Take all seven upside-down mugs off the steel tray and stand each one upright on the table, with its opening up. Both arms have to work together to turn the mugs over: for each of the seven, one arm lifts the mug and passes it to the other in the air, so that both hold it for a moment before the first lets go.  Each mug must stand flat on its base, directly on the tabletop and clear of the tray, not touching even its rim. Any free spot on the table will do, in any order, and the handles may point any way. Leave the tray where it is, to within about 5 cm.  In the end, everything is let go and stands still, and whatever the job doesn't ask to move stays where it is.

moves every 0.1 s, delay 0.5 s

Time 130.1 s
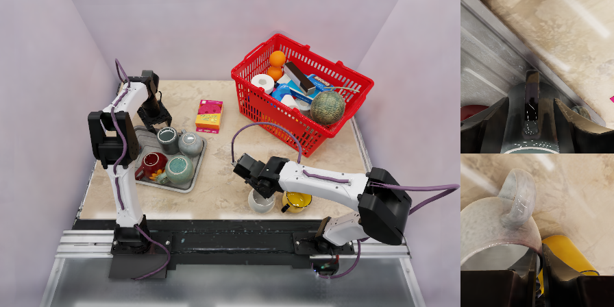C561 R537695319507593536568469567007 L431700386491599512583501556051

R504506500501502499524 L500501501500499500460
R504506500501502499524 L500501501500499500460
R504506499501502499521 L499501501500500500461
R503504498 L499501501500500500486
R501501499 L499501501500500500487
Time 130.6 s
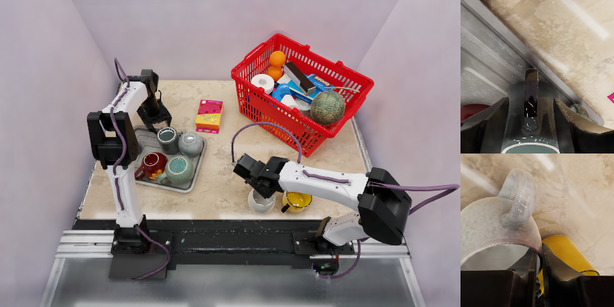C561 R537695319507593536568469567007 L431699386491599513583500556051

L499501501500500500487
L499501501
L499501501
L499501501
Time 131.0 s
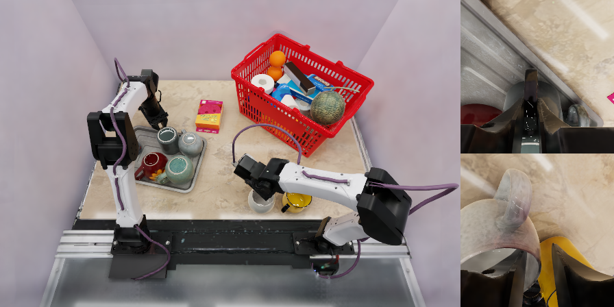C561 R538696320507592538568468566030 L431699386491599513582500557014

L500501500
L500500501
R499491495 L500492500
R499482492 L500483500
R497473489499498504500 L498474498506503496490
R494464490500497510500 L497471493511506492490
R492466492502496518500 L494469487516509488490
R490472494502494524500 L492462487521511485490
